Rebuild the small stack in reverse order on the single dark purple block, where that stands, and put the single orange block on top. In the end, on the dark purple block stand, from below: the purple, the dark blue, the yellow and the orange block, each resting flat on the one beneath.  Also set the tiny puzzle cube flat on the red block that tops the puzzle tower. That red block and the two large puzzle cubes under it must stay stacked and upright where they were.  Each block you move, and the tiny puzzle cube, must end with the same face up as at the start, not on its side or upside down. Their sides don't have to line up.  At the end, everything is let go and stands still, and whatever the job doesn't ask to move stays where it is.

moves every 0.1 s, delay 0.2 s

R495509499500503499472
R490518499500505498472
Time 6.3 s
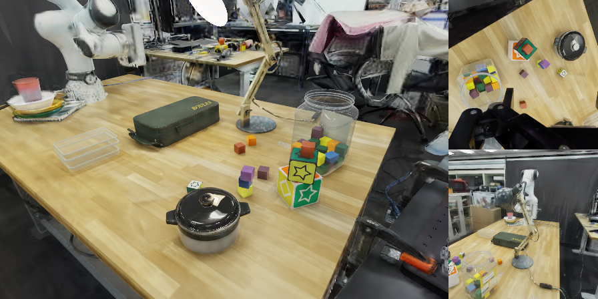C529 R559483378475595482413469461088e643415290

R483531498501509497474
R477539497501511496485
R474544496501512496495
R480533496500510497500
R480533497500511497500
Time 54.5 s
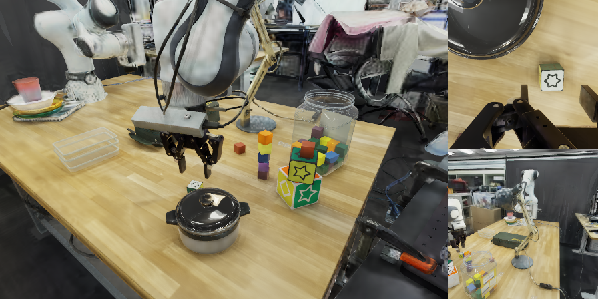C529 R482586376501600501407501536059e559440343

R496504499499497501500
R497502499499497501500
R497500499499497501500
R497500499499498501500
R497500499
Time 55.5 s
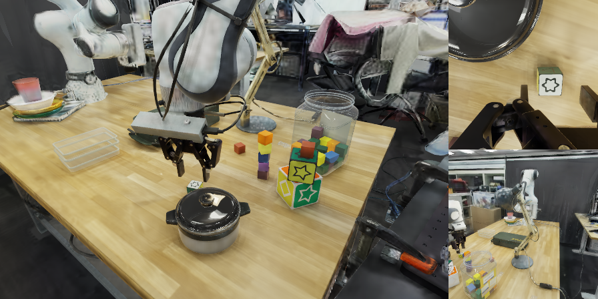C529 R481588375501600501406500533059e558441343

hold
hold
hold
hold
hold
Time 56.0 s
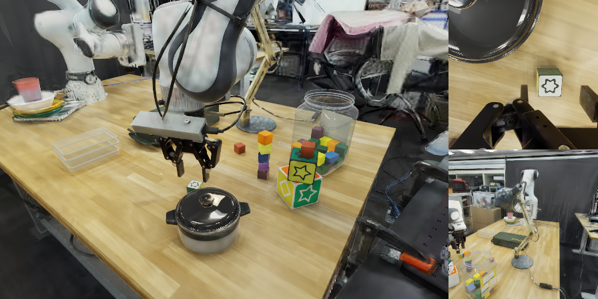C529 R481588375500600500406500534059e558442343

hold
R500508500500499500500
R501514500500498500500
R501518501
R500518501500498500500
R499513502
R498510502
R498508502
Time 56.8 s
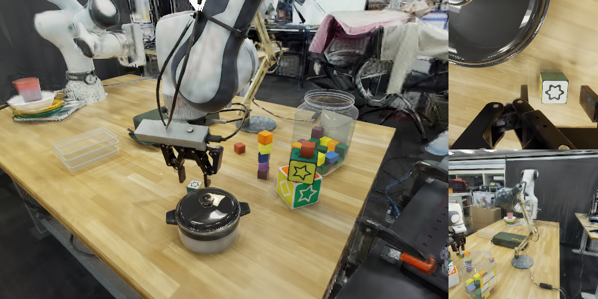C529 R482593375500600499405500532059e556444344

R498508502
R499509501
R499510501
R499508501
R499505502
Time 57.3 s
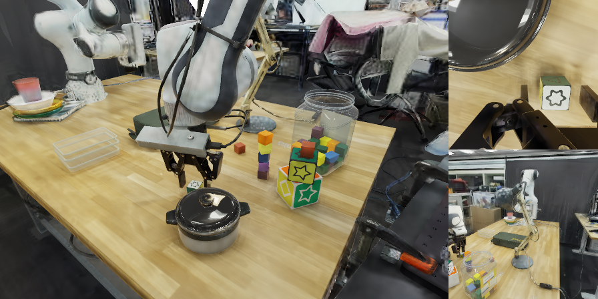C529 R481596375500600499405500532059e555446345

R499502502
R499500502
hold
hold
hold
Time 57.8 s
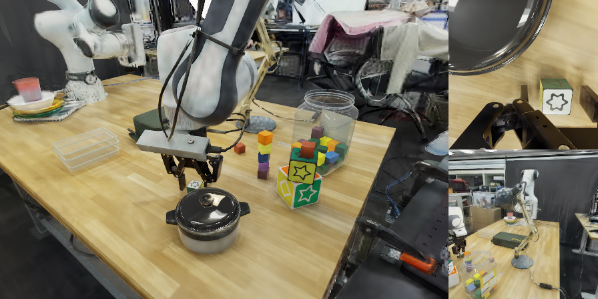C529 R481598375500600499405500532059e555447345

R501500501501499500460
R501500501500499500460
R501500501500499500460
R501500501500500500460
R501500501500500500464
R501501500500500500471
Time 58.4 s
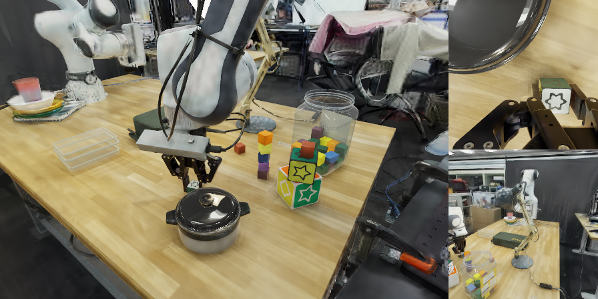C529 R481597375500600499405500531030e555447345

R501501500500500500471
R501501500500500500471
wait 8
R502491500
R504482499
R511461498
R519442497
R534429493500501499490
R548423489
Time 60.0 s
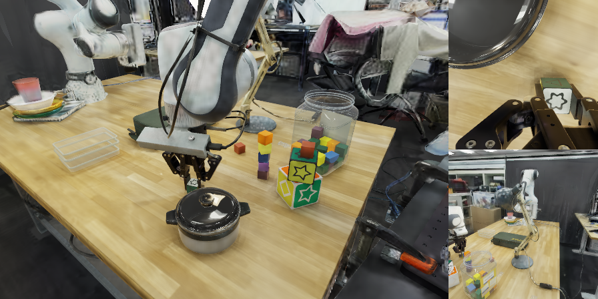C529 R481594376499600500405499531030e557444345

R544440487
R552445485
R557448484
R566447483498502499490
R571444483
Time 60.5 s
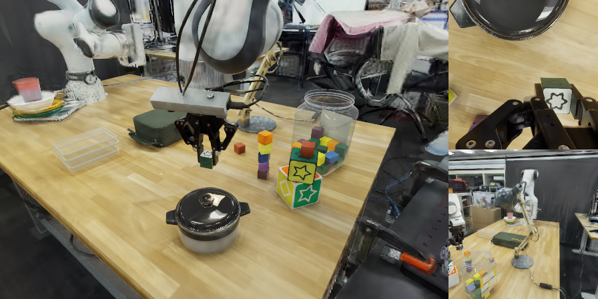C529 R493575376499600501405499531030e570428340

R555454485
R557455484
R559455483
R561458483
R560460484
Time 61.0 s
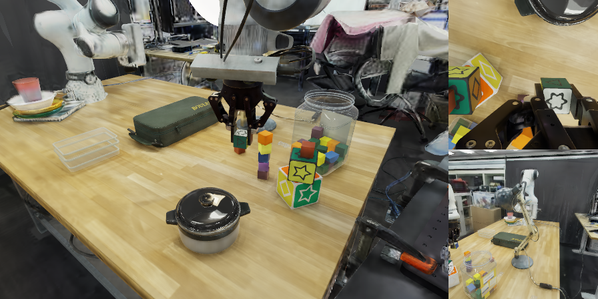C529 R512562373499600500405499532030e587416333

R558462485
R542471487
R542480487499502500490
R542487487
R540491488
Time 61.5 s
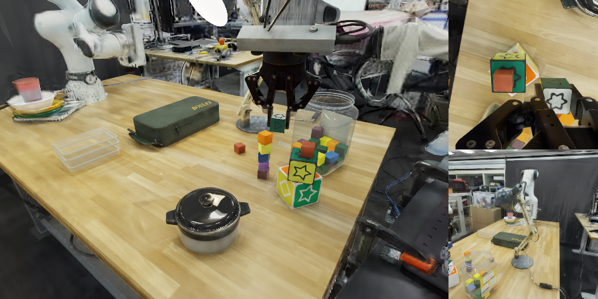C529 R529553371500600501405499533030e602409325

R534498491
R525503493
R518507494
R512506496
R507506497
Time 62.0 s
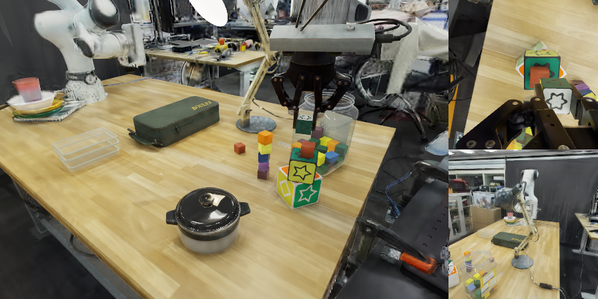C529 R540555368501600500406501533030e608408321

R503506499
R501507500
R501508500
R500508500
R500508501
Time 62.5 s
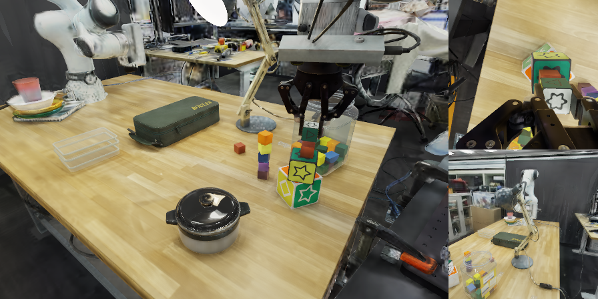C529 R542557367500600500406500533030e608408322

R500506501
R500503501
hold
R500498501
R500498501
